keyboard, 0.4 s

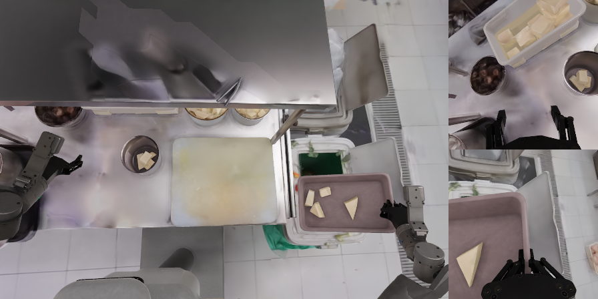R 582 860 45, 25 76 60, 95 -30 -2, 4. L -408 756 174, 2 73 68, 90 29 -34, 71. Camera 1054, 5 97 24, 100 -5 0

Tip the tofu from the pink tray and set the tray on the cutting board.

R> d48 f1 w10 i3 l10 x4
